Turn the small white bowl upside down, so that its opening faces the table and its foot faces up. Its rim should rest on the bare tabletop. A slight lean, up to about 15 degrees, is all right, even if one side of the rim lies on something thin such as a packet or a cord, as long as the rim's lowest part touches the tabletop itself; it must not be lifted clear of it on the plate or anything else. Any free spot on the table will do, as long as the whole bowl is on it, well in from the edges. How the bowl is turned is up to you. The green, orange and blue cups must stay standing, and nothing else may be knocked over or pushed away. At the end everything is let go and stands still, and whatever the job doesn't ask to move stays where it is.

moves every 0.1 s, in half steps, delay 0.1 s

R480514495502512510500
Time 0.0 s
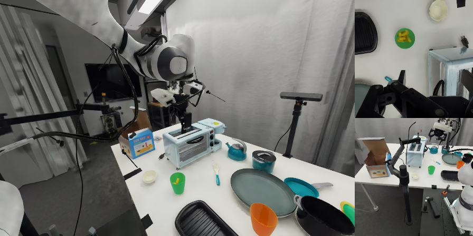C516 R496551377486597519454477586089e438455270

R460528490506526520500
R443542485507536528500
R437546479510542531500
R436546478510544531500
R434542477510546531500
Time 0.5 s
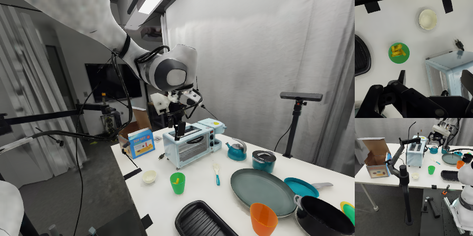C516 R488558376475594524472469591089e438455270

R434542477510546531500
R436542478511546529500
R437544479509546528500
R437546479508546529500
R440548482508546529500
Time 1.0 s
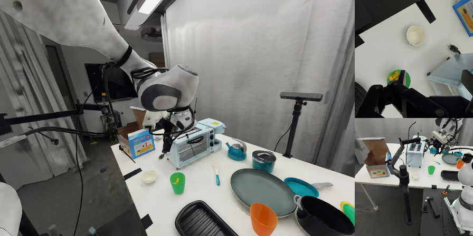C516 R478567374466587536501462592089e436454267

R441548484510546531500
R444550486510546531500
R447552489510544531500
R453556492510544531500
R456560494508542529500
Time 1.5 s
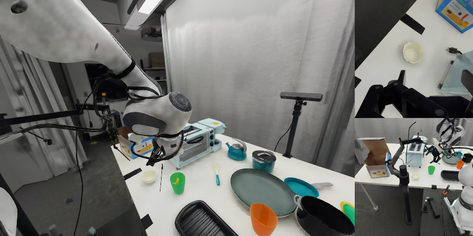C516 R466578373461575553539462584089e436454267

R460566498508542529500
R462570503507542531500
R466574507507542531500
R469576510507542531500
R471578514507540531500
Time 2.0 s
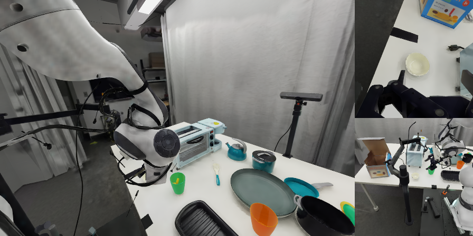C516 R458589373463565566566468568089e439455272

R471576517508540532500
R474578522510540531500
R477578525511540532500
R480576528510538531500
R485568527508534527500
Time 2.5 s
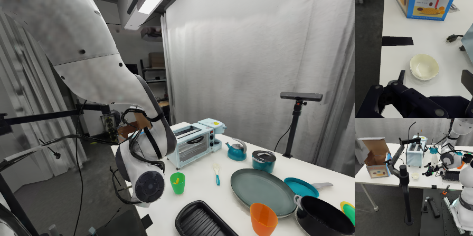C516 R453604375471554580588482544089e450459288

R491558530506528522500
R495538526506520514500
R497530527506516511500
R498524526506514511500
R497520524505514510500
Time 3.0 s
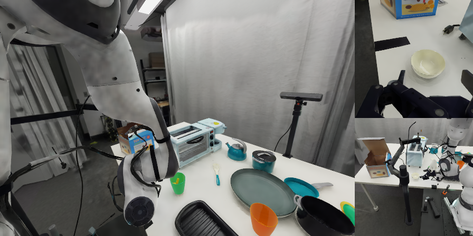C516 R451613377478548585595493529089e457466300

R496520521505514510500
R495518520506514508500
R496518519506512508500
R496518519506512508500
R498514517504510507500
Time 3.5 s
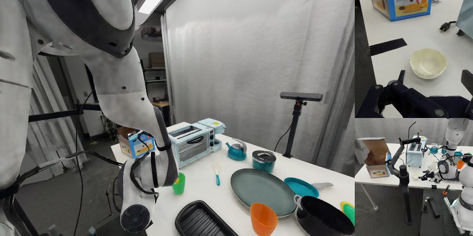C516 R450616379482546587598498522089e460469305

R498510514504506504500
R499504513
R500498511
R502496510
R502496510
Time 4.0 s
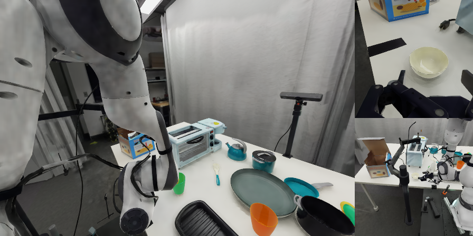C516 R450618380482545588598501519089e462471308

R500498506
R499500504
hold
hold
hold
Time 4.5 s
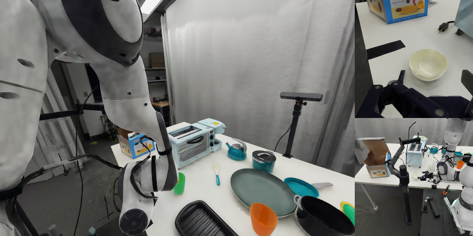C516 R450618381483544588598500518089e462472308

R494512524
R490522543
R486526550
R485534549
R487536543
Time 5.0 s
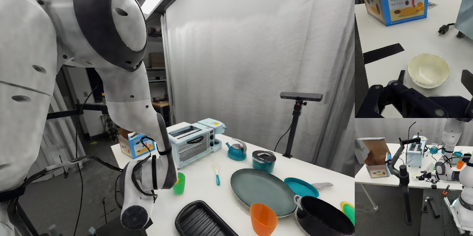C516 R449619387484542589598500518089e463474311

R490534537
R491530530
R494526524
R493520516494500497500
R495518514494500497500
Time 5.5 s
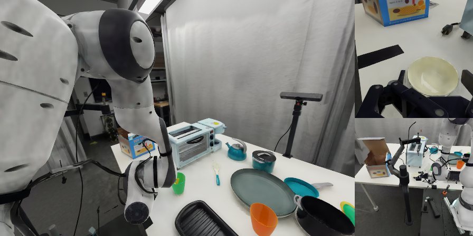C516 R448623393484541590598500517089e464479316

R493516513493498499500e507510507
R495516514493498499500e510510507
R498516514
R502514510
R504512504
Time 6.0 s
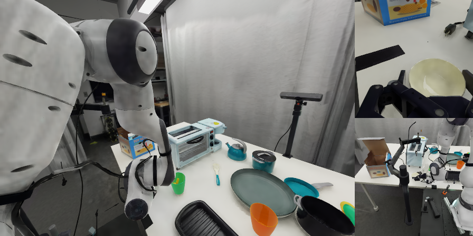C516 R446625396484542589598500518089e465481318

R506510500
R506508497
R507506496
R506504497
hold
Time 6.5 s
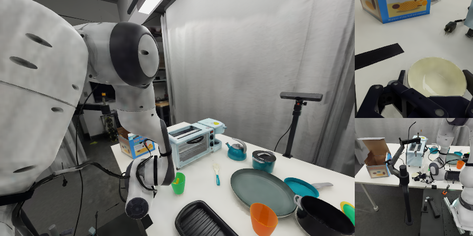C516 R447626397484544589598500518089e465482318

hold
hold
hold
R499498499501498501460
R499496499501498501460
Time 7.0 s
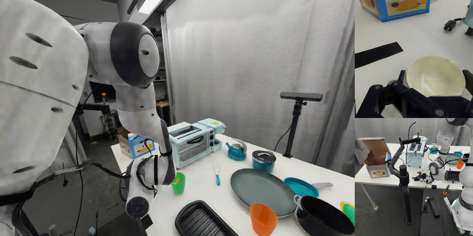C516 R447627397484544588598500518088e466482318

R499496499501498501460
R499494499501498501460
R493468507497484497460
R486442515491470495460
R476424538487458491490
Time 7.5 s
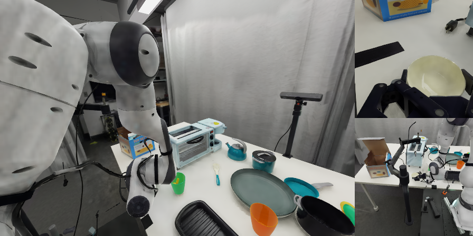C516 R446626397481546587598499521082e465481317

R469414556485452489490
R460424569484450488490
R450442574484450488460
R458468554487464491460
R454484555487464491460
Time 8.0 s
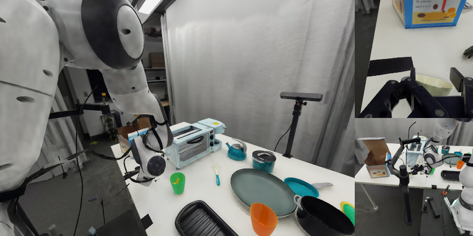C516 R441614407461555574586494550054e460474312

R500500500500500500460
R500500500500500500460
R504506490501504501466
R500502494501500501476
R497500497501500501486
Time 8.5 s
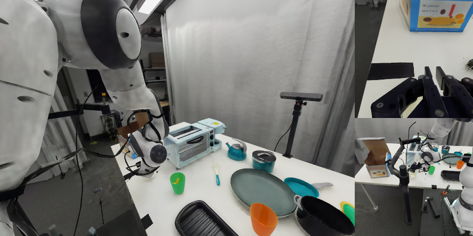C516 R439612411458557570583493556010e458474312

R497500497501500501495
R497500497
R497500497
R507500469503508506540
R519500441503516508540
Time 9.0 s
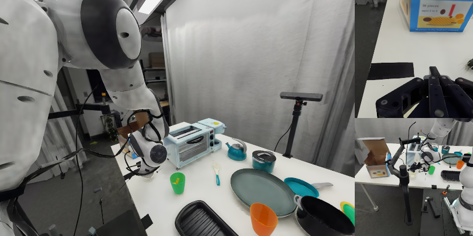C516 R439612411458557570583493556000e458474312

R523498434505518510540
R529492425506522508540
R529486428507522510540
R527482433507522507540
R521482446506516505540
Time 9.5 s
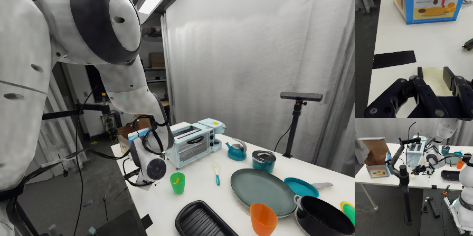C516 R444615399463555575589497546043e460472309

R516488457506516505540
R512494470506514505532
R509500476506512505523
R509502478504510504515
R508504483504510504506
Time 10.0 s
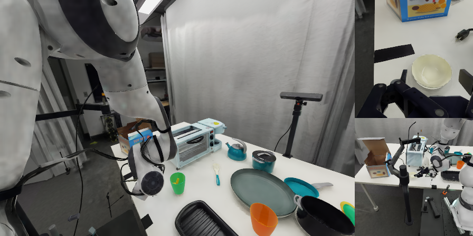C516 R446615392468552579592499538086e460470307

R508506486504510504500
R508508486504510504500
R508512486504510504500
R507510490503508503500
R504506493503506503500
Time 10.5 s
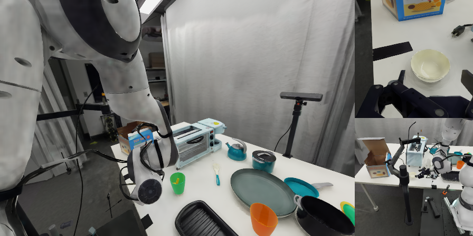C516 R448617389471551581594500533089e461471307

R501502499
hold
hold
hold
hold
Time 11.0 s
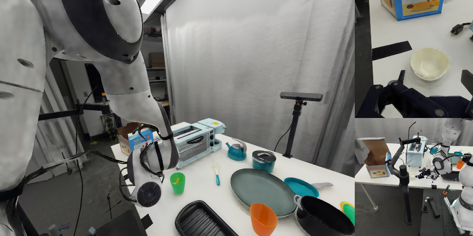C516 R448617389472550582595501532089e462471307

R494516521
R486528542
R482532549
R476536555
R475536553
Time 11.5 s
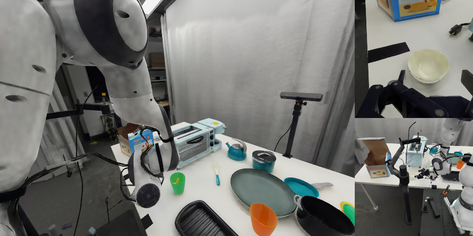C516 R448619391473549583595500530089e463473309

R476534549
R479530543
R480526536
R484520529
R484518526
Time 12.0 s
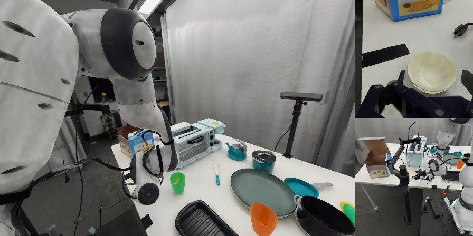C516 R445624398473548583595501530089e465479315

R485516525
R485516525
R482518525
R484516520496496499500
R485514516494496497500
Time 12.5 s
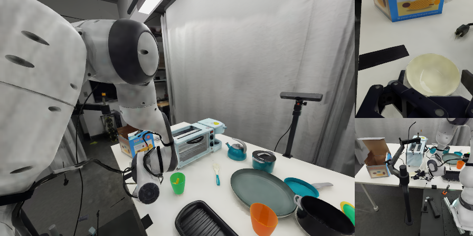C516 R445625401473547584595501530089e465481318

R488510513494496497500
R489508509494498497500
R489506509494498497500
R489506509494498500500
R489504509
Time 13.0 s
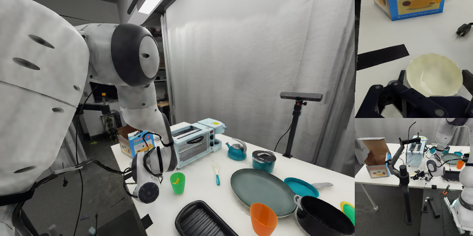C516 R444626402473548583595500531089e465482319

R492504506
R497502503
hold
hold
hold
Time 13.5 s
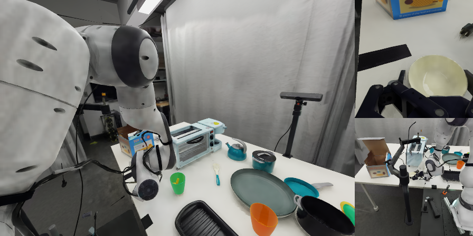C516 R443627403472550582595500532089e465482319

hold
hold
R501498499501500499460
R501498499501500499460
R501496499501500499460
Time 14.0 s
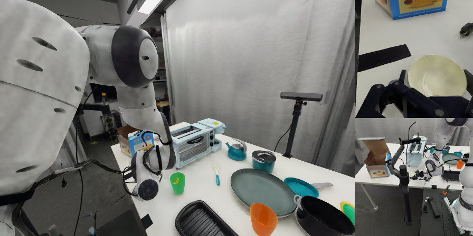C516 R443627403472550582595501531084e465482319

R501496499501500499460
R501496499501500499460
R501496499501500499460
R501496499
R501496499
R501496499
R501496499
R501496499
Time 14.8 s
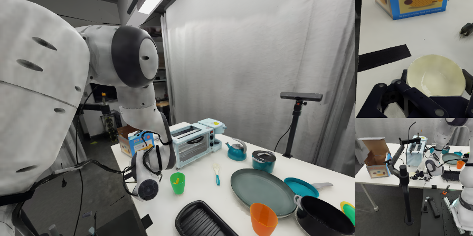C516 R443627403472549582595501531082e465482319

R501496499
R500496497
R500496497
R500496497
hold
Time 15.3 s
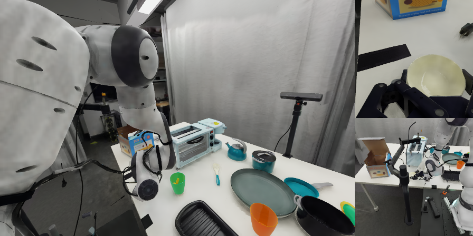C516 R443627403473550582595500531082e465482319

hold
hold
hold
hold
hold
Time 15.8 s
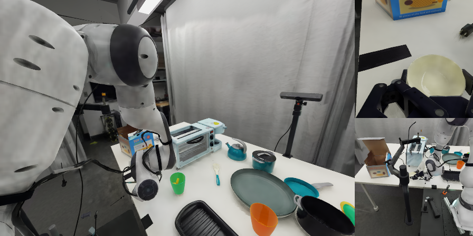C516 R443626403473549583595500531082e464482319

hold
R496472507494484497490
R489444515491470495490
R476428535487456491490
R468420555485450486490
R458434571484450485490
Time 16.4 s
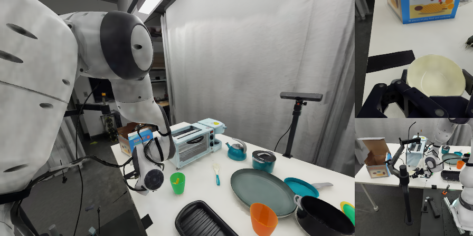C516 R441620405462551577589499545082e462478316

R452456578485450484490
R462482564485464486490
R461500568487464485490
R460510572487462485490
R470518565490468488490
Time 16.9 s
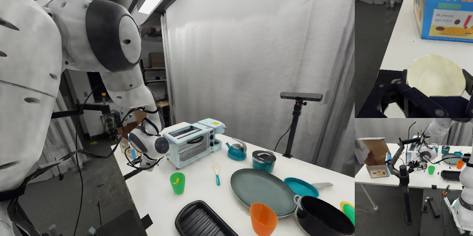C516 R432609415446559561572495569082e458475314

R485522551514456467490
R500526535541442448490
R508528524561426434490
R511526518571418427490
R511522518575414422490
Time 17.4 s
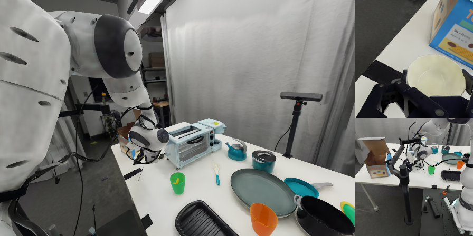C516 R428609421442562553540465585082e457477317

R511520518577412421490
R509518520579410421490
R508518518579410421490
R508516518579410421490
R506516517579410421490
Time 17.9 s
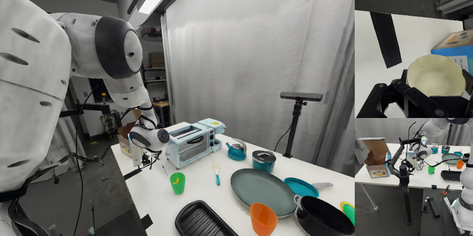C516 R428610421442562553469423557082e456478318

R506514520579410421490
R506514520581410422490
R506512520580410424490
R506512520580410424490
R506510520580410424490
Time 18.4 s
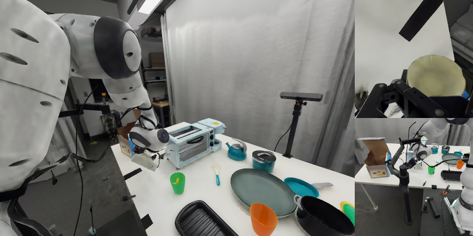C516 R428610420443563552421441485082e456478318

R505510518581408422490
R505532518563428438490
R505550518547448456490e514538532
R505562518530466471490e517546540
R506564522522476479490
